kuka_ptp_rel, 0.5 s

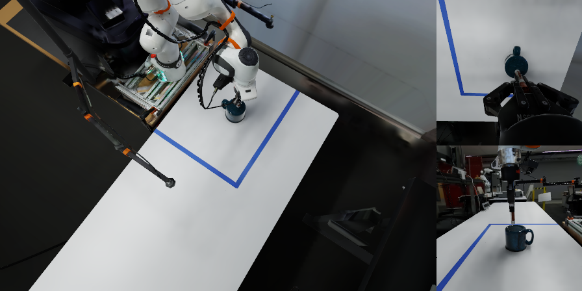R joints 16 -8 -17 -152 -3 144 -1, 413 0 182, -2 1 -100, -4 100 1, 18. Camera 646 -521 1310, -16 24 -96, 82 57 0

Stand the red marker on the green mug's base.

PTP_REL {A1 -0.15, A2 -1.96, A3 0.12, A4 -2.21, A5 -0.39, A6 0.45, A7 0.75}
GRIP(0.0)
